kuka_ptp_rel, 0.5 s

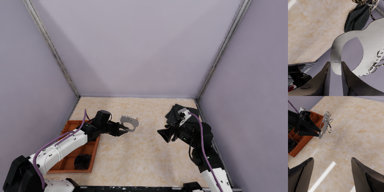R joints 8 45 48 -14 -38 14, 252 -160 301, 68 72 -16, 63 -68 -37, 65. L joints -28 81 60 -26 17 -101, 306 54 182, 43 -56 -71, 76 -20 62, 17. Camera -68 -52 857, 70 -1 -71, 1 -100 2

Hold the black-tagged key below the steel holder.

R: PTP_REL {A1 -0.38, A2 6.07, A3 3.42, A4 4.12, A5 -10.26, A6 -2.73}
R: GRIP(55.7)
L: PTP_REL {A1 -8.35, A2 -11.08, A3 -8.84, A4 12.38, A5 -2.61, A6 -6.19}
L: GRIP(2.0)
